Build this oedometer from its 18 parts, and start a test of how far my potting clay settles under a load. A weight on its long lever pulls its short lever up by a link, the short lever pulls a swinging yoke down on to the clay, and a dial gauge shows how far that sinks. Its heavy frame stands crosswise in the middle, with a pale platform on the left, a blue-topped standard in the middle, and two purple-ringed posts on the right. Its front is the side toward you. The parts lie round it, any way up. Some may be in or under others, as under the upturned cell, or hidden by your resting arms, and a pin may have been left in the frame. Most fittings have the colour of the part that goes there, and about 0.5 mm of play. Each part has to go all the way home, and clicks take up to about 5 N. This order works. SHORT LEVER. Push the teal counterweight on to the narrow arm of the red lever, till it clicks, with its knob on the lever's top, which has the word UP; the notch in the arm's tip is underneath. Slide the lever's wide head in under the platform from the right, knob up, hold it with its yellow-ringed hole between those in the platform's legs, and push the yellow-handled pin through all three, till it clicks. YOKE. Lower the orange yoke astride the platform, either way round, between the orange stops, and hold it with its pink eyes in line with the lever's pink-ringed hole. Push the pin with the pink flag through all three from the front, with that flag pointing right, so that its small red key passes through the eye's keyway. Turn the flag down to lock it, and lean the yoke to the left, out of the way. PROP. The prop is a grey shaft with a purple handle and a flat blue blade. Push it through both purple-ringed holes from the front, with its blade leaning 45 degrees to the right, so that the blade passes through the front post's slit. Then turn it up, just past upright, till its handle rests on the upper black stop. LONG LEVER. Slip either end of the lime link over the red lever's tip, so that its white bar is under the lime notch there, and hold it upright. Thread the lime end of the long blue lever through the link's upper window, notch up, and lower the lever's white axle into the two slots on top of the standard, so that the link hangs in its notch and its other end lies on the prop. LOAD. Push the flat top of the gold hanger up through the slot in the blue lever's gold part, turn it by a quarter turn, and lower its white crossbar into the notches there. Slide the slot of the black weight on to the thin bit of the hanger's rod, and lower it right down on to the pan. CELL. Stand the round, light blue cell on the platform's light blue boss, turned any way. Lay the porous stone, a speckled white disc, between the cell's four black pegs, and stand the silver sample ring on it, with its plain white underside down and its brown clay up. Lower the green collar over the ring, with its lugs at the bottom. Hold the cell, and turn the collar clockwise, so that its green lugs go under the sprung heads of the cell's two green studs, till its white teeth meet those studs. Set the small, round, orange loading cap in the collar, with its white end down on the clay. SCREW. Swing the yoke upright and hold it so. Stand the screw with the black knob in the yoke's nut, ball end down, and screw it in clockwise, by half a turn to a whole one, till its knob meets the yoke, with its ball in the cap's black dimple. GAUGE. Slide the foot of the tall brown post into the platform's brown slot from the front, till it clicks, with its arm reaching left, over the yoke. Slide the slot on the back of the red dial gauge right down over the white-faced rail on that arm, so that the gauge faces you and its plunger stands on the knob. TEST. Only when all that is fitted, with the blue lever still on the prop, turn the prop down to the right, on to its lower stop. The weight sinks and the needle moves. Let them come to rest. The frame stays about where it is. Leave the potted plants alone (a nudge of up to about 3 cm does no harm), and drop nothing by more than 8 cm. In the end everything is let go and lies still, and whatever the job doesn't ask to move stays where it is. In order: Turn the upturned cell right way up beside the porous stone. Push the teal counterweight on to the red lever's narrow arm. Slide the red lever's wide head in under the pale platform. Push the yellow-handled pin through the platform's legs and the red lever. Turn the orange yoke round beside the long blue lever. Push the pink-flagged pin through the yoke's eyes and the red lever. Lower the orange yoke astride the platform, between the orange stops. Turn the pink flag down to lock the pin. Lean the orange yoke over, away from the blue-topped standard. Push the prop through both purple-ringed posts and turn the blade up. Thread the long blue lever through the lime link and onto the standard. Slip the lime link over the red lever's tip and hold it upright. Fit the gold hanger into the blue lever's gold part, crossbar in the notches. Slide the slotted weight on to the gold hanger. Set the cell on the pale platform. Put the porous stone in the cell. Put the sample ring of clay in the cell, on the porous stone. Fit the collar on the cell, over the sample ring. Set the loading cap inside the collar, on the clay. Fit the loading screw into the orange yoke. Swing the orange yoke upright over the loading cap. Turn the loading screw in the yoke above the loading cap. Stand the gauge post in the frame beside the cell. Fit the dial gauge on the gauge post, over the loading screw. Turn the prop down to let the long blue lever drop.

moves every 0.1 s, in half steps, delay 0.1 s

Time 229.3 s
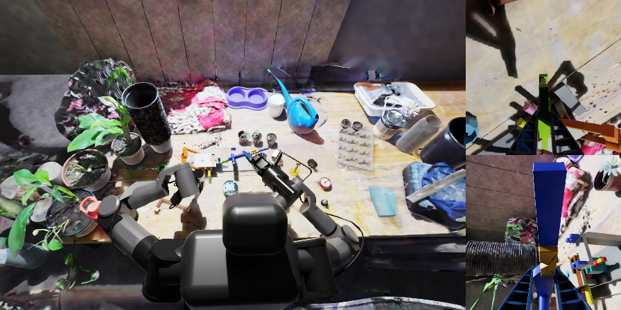C559 R517736396442523578532595496020e603741299 L457764370492593535420472553012e404709318

R546554581516516487490 L551500525510546531490
R522538543509508492490 L551502525510546533490e548468548
R506516509 L549502525510544533490e549458546
L546500528510544535490
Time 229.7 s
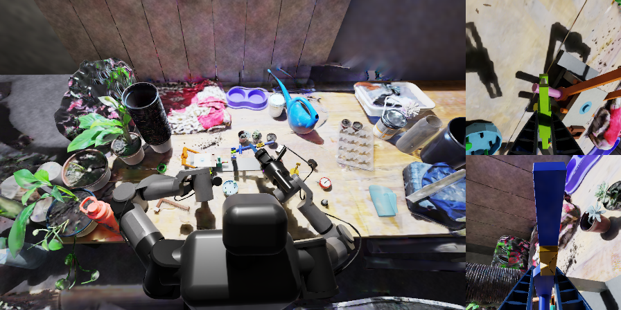C559 R524743409451520585539592501020e600743300 L468764376485587546451453573012e414706327

L547500526510544535490
L545502524510542535490
L545502524511542537490e557468532
L545502524511542539490e561462531
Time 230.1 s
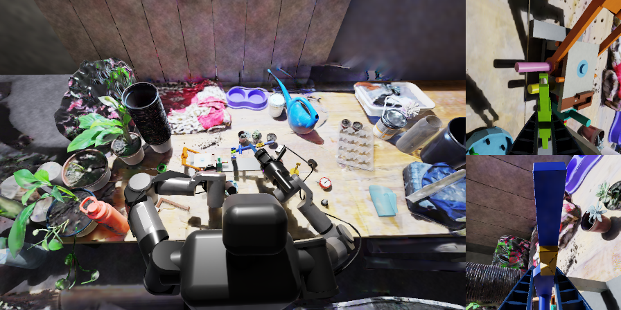C559 R524743409451520585539592502020e600743300 L477764381480579558491439579012e425702334

L544498527513542538490
L545500524513540538490
L545500524513538538490
L543500525514538540490e564476515
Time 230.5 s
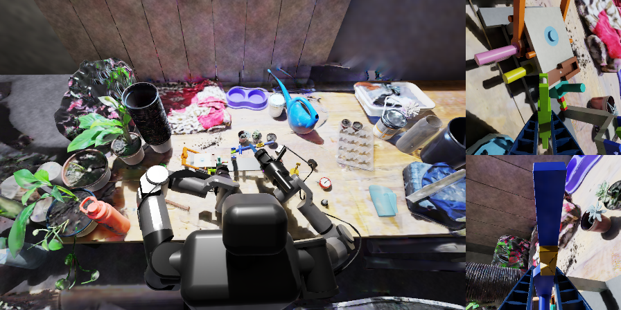C559 R524743409451520585539592502020e600743300 L487764386480567571532436570012e437698339

L539502525516538540490e563474511
L536500532518538541490
L532504533516536542490
L525506536516534542490
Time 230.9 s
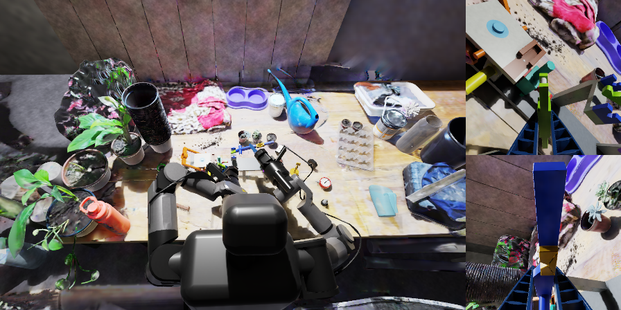C559 R524743409451520585539592502020e600743300 L495765392483553583567444549012e449694341

L518506541518534541490
L510508543518532543490
L504510544520532543490e498536498
L502510544520532543490e483546497
